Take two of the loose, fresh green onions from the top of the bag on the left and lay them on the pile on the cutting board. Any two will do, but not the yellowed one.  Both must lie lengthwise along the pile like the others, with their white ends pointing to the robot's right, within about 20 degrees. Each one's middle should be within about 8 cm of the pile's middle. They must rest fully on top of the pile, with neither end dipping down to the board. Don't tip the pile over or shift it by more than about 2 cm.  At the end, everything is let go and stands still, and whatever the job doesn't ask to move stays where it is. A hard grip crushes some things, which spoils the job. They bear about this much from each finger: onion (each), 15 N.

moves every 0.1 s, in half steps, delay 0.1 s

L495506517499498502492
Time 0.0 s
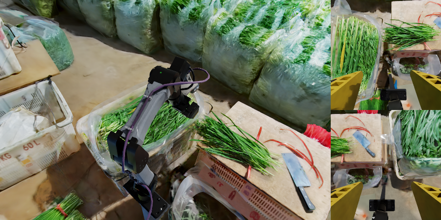C546 R642654288532588536574500433093 L513655403530589536574502433093

L490514537501498504492
L482526564502500507482
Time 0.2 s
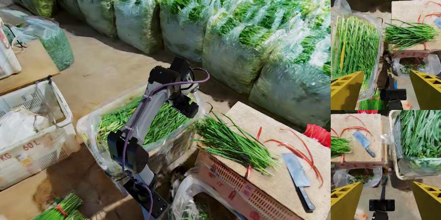C546 R642654288532588536574500433093 L512655404529589535575502433088

L480532586508504510486
L477542606513514514475
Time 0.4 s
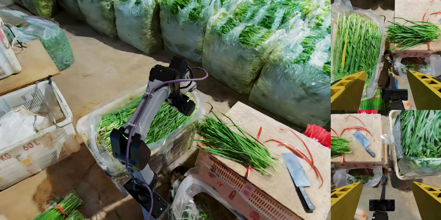C546 R642654288532588536574500433093 L510658408527590535576503435076

L477552620518524517481
L474562630521534520471
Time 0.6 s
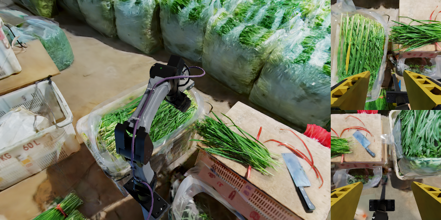C546 R642654288532588536574500433093 L508661416524590535574507433059

L475568636523540521480
L477568628521538520476
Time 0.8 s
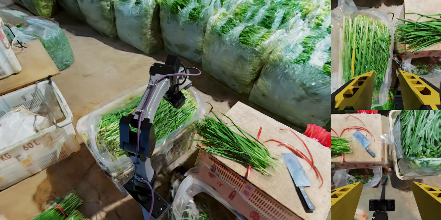C546 R642654288532588536574500433093 L505667425521591536569512429040

L479566621518534517485
L485558600511524511493
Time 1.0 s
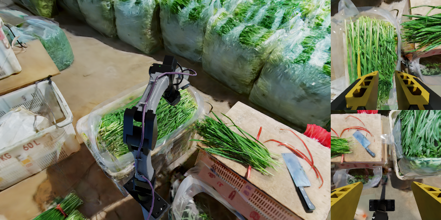C546 R642654288532588536574500433093 L502674435519591537563518424024

L489552586504514507500
L494536567501508502500
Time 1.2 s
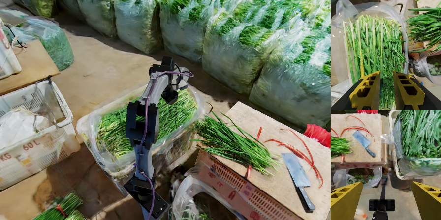C546 R642654288532588536574500433093 L501680441517592536558520421021

L497520557502504501500
L500500539507502498500
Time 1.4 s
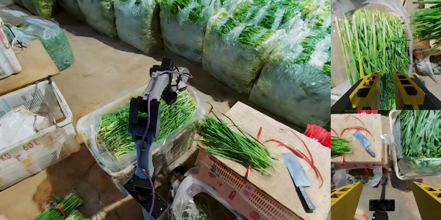C546 R642654288532588536574500433093 L500685445516593533557519420021

L501490527507502498500
L501486519507502496500
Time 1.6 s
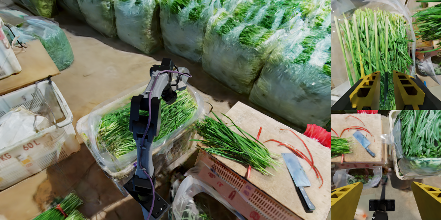C546 R642654288532588536574500433093 L500686447516593533556519420021

L502486517505502497500
L502488517505502497500
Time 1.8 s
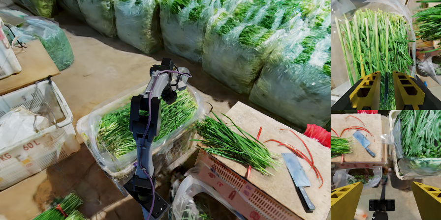C546 R642654288532588536574500433093 L500686448516593533556519420021

L502488515505502497500
L501494511
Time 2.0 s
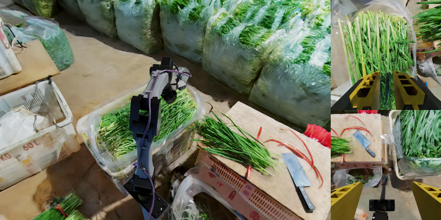C546 R642654288532588536574500433093 L500685449516592535556520420021

L502498507
L503500505
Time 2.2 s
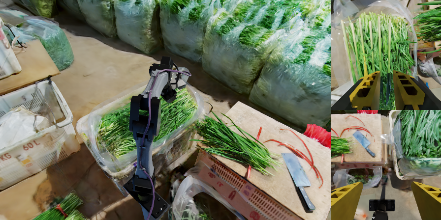C546 R642654288532588536574500433093 L499685449516592535556521420021

L504500501
hold
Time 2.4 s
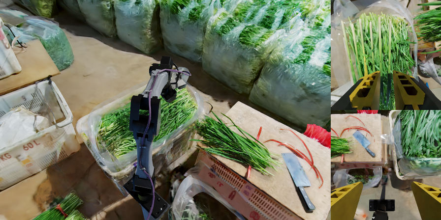C546 R642654288532588536574500433093 L499685450517592535556520420021

hold
hold
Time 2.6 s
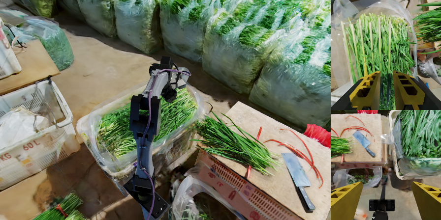C546 R642654288532588536574500433093 L500685450517592535556520419021

L505522504496500501500
L511544505489502501500
L515568506482502503500
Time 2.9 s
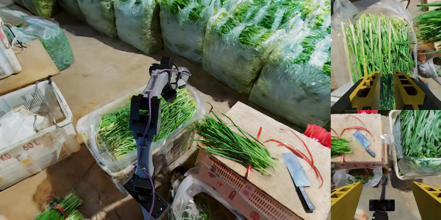C546 R642654288532588536574500433093 L500686450517592535556520419021

L519582507478504504500
L517572507482504503500
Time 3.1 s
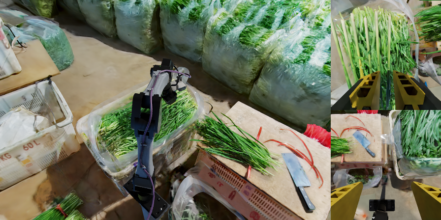C546 R642654288532588536574500433093 L500692451517594530556516418021

L515556506487502503500
L514538502489502501500
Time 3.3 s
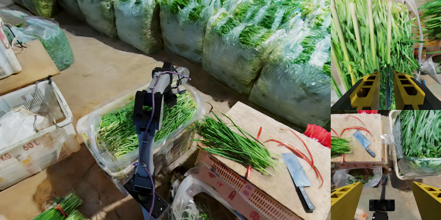C546 R642654288532588536574500433093 L500699452516596524555512418021

L514528502491502502500
L513528497491502502500
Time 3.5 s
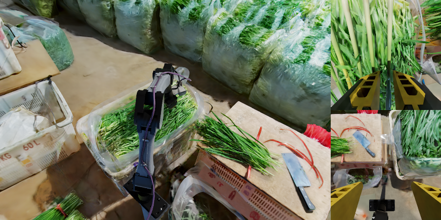C546 R642654288532588536574500433093 L501700453516596523555511417021

L512534493489502503500
L511534491489502503486
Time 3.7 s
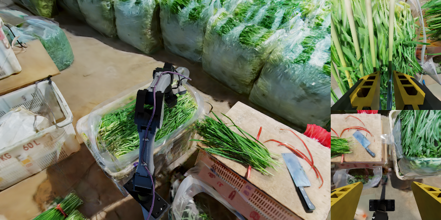C546 R642654288532588536574500433093 L501700454516596523555511417021

L511534491491502504486
L510534486489502503494
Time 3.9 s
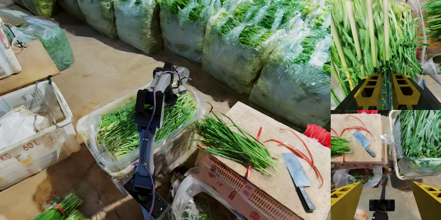C546 R642654288532588536574500433093 L501700454516596523555511417010

L511532484489502503500
L508532486491502504500
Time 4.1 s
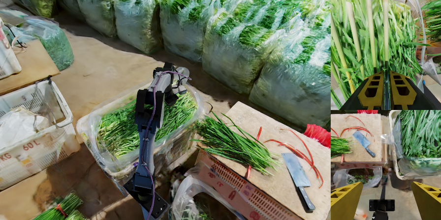C546 R642654288532588536574500433093 L501700454516596523555511417007

L508532486491502504500
L508510486495502503500
L508488488502502501500
L508464488508502500500
L508440488515502498500
L508442488513502497500
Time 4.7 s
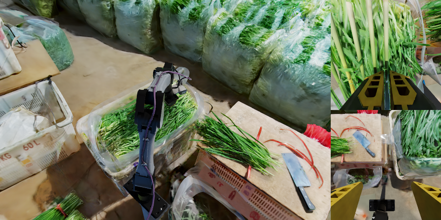C546 R642654288532588536574500433093 L502700454516596524555511417007

L505444489513500499500
L501452488511500499500
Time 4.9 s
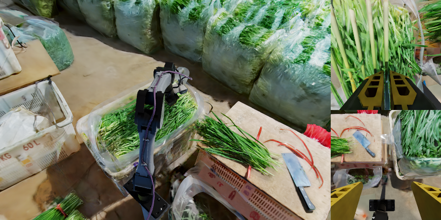C546 R642654288532588536574500433093 L502699454517595525554512417007

L501458488508500500500
L501460488508500500500
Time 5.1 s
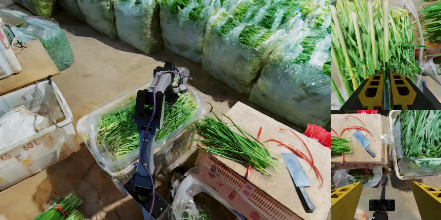C546 R642654288532588536574500433093 L502698454517595526554513417007

L501460488508500500500
L499464489508500500500
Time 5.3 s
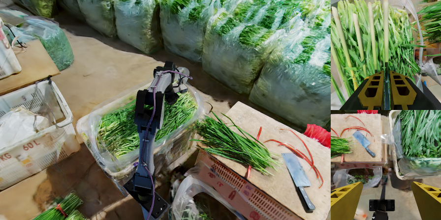C546 R642654288532588536574500433093 L503697454517595527554513417007

L496476491
L496496493
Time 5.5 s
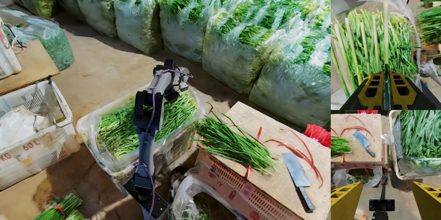C546 R642654288532588536574500433093 L503692454518594530554516417007

L496514493
L495518495493500502500
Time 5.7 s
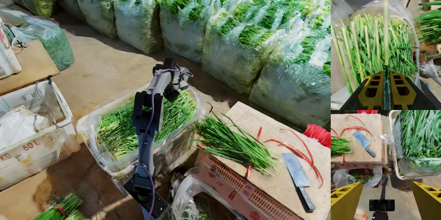C546 R642654288532588536574500433093 L503691453518593531554517418007

L497514497
L498508499
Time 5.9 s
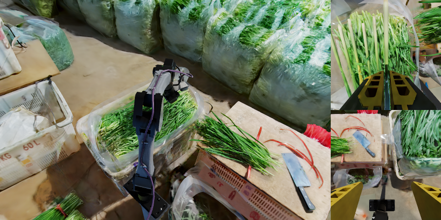C546 R642654288532588536574500433093 L503692453518594530554517417007

L498508499
L498508499
L498508499
L498508499
L498506499
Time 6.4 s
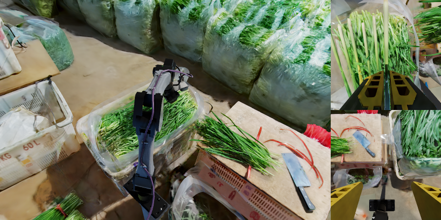C546 R642654288532588536574500433093 L503692453518594530554516417007

L499506502
L499506504
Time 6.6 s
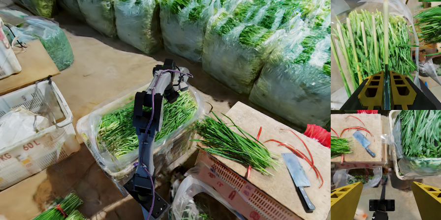C546 R642654288532588536574500433093 L503692452518594530554516417007

L499504504
hold
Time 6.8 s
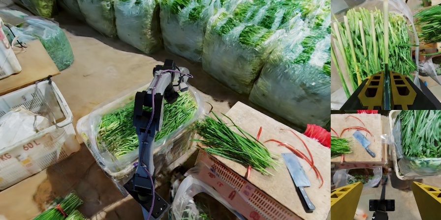C546 R642654288532588536574500433093 L503693452517594529554515417007

L501494504
L501494502
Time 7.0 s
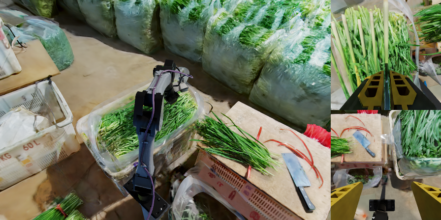C546 R642654288532588536574500433093 L503693452517594528554515417007

L521490493504506501500
L538488482504512501500
